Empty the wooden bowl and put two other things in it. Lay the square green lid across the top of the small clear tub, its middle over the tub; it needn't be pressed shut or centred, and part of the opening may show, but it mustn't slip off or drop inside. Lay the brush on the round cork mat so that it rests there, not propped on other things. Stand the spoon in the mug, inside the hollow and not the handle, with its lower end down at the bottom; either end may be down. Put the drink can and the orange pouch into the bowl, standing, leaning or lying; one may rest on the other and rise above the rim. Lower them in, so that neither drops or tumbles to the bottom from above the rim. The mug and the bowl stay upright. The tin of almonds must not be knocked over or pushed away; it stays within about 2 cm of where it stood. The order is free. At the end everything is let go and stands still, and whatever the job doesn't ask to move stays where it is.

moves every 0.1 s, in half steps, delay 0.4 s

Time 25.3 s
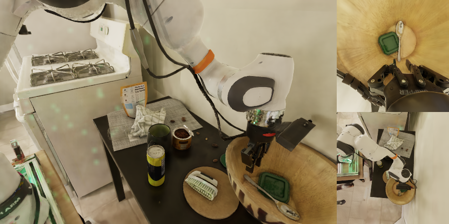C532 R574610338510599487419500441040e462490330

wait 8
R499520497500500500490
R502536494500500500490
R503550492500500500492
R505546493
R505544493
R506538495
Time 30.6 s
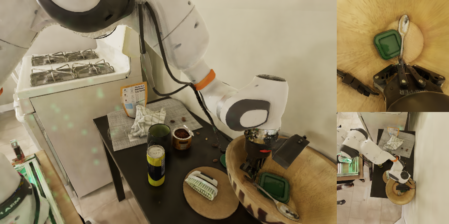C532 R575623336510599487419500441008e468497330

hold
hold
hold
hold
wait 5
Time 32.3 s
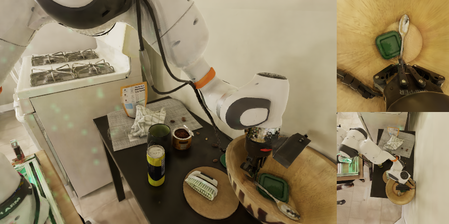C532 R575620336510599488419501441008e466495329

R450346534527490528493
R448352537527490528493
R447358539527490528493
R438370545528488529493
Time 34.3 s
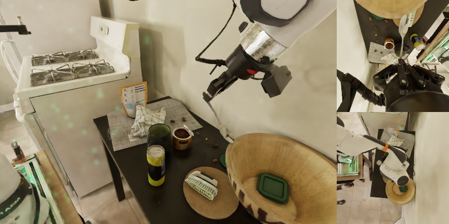C532 R531558361459585534433497426007e445470313

R432488528508498510493
R431488530509496511493
R427490532511496512493
R418490538513494516493
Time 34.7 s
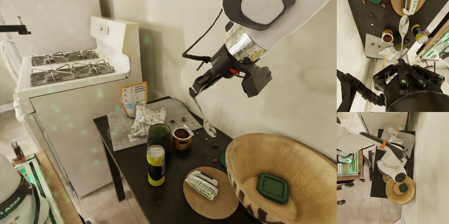C532 R520557366454580538434498425007e441468313

R436492529508496513493
R434496530511494515493
R431500533516494519493
R426502537520492521493
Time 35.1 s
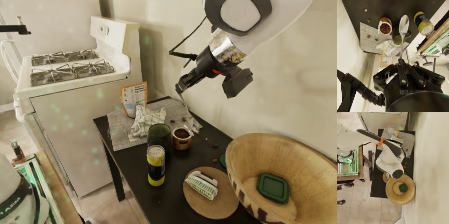C532 R510557371449575542436498424007e437466312

R446500526513494516493
R454504522511494512493
R462504520508496510493
R465504520509496508493
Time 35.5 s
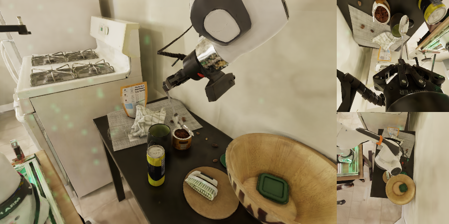C532 R499558377442567546438499422007e434465312

R469504517507496507493
R475502515505496506493
R481500514504498505493
R485500514
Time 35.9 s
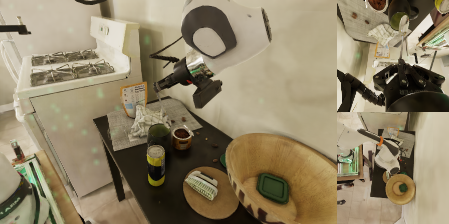C532 R492560380437560548439500421007e434465313

R488500514502498504493
R489500512
R491500513503498502493
R497498512
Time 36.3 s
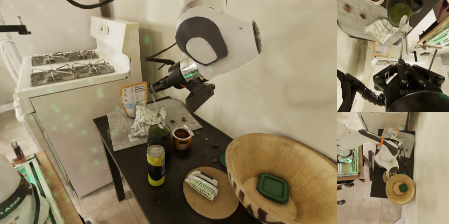C532 R487562382434557549440500420007e434465313

R502496508
R505496506
R507494507
R508494506
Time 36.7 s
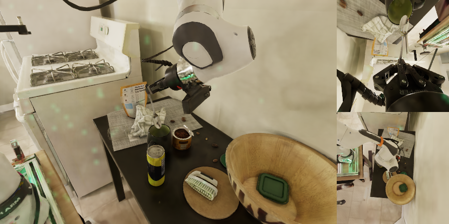C532 R484563383433555550441500419007e434465313

R508494506
R508496503
R508496503
R506498502
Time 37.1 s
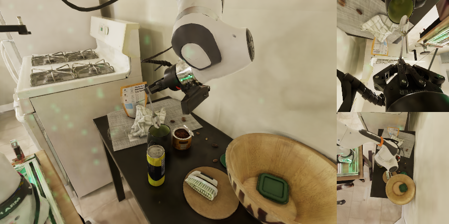C532 R484563384432554550441501419007e434465313

hold
hold
hold
hold
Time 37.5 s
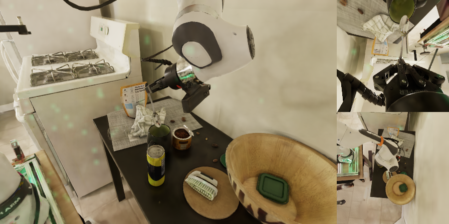C532 R485562384433555550441502419007e434465313

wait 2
R501532498
R502562497
R504580498
R505596496
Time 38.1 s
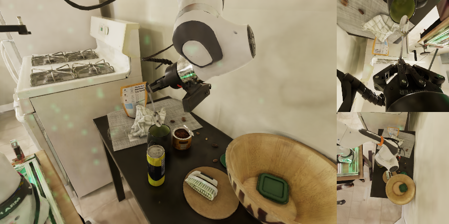C532 R485562384433555550441502419007e434465314

R505600493
R503594492
R502568494
R501554496
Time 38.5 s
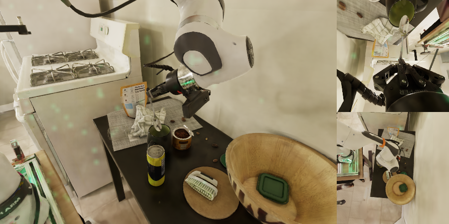C532 R485569384432554550440499420007e438466315

R501544496503498495493
R502540497503498495493
R501538498503498495493
R501534498503498495493
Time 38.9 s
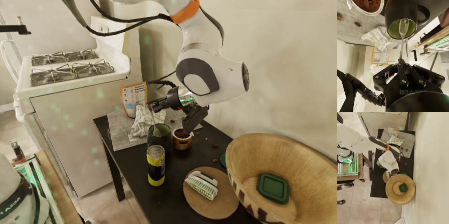C532 R486581384432554549441498420007e444470317

R503530499503498495493
R503528499503498495493
R503526499503500495493
R504524501503500495493
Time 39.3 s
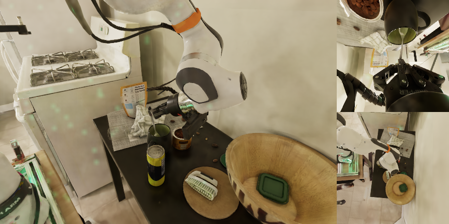C532 R486587383431554549441498419007e447472318

R504520501505498496493
R504514501506498495493
R504510501506498495493
R504506501503500495493
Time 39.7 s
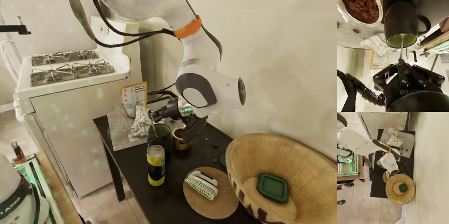C532 R486590383432554549441498419007e448473319

R503504502503500495493
R503504502503500495493
R502504501
hold
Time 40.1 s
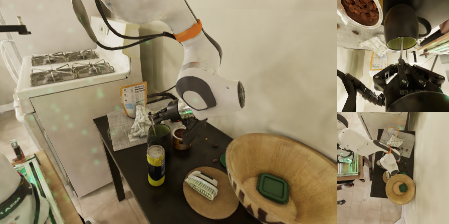C532 R486592383431554548441498419007e449474319

hold
hold
R496502499
R496502499
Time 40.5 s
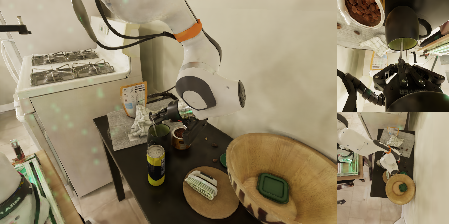C532 R487592383432555549441500419007e449474319

R496502499
R496500499
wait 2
R500498500500500500525
R500498500500500500525
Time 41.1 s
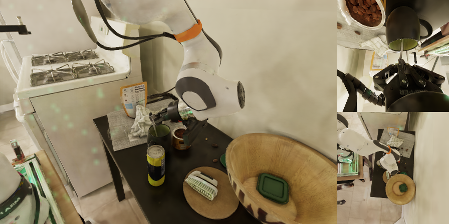C532 R487592383432555549441501419007e449474319

R500498500500500500524
R500498500500500500515
R500498500500500500505
hold
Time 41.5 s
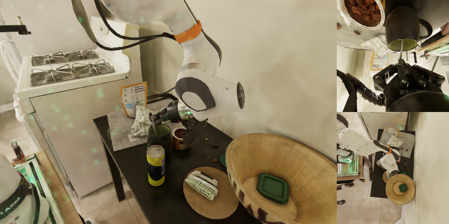C532 R487593383432555549441500419013e449474319

hold
hold
hold
hold
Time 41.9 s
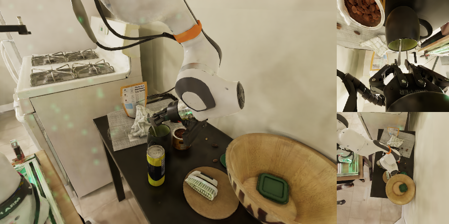C532 R487592383432555549441500419032e449474319

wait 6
R516478487
R533458477
R555444462496506499500
R570438451491512499500
R559450453490512500500
R560458451483520500500
R564466452477528501500
R548476462479522502500
R557482459476528500500
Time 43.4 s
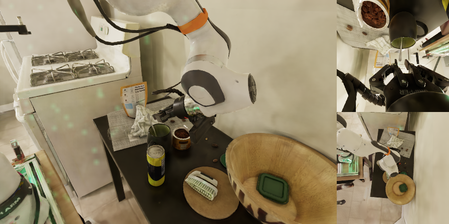C532 R494586380437557553437502422032e448472317

R565488458472534498500
R579492452471536497500
R585492447471538497500
R576494450473532496500
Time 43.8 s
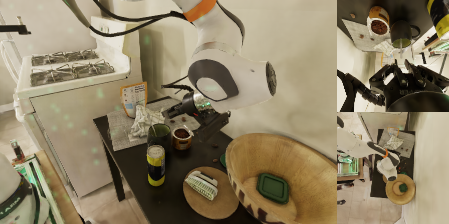C532 R502581375444561557428498431032e445470314

R578496449475528497500
R582500447477526499500
R591502446477528499500
R569504455480520501500
